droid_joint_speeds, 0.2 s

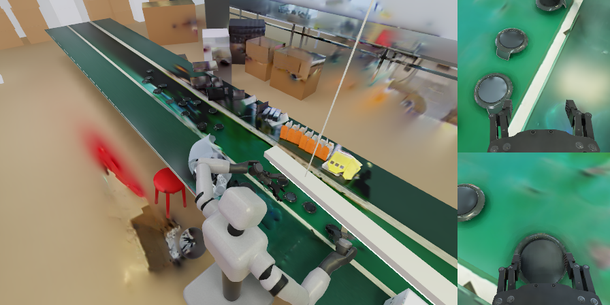R joints 27 25 -8 -77 1 46 39, 609 -245 49, 67 36 -65, 48 -88 0, 61. L joints -73 57 85 -96 -63 27 -27, 499 97 130, 35 -68 -64, -89 -46 0, 72. Camera -299 -321 1348, 45 55 -70, 77 -64 0

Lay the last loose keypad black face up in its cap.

[0.14, -0.08, -0.07, 0.21, -0.03, -0.07, -0.04, 0.31, 0.00, 0.00, 0.00, 0.00, 0.00, 0.00, 0.00, 0.00]
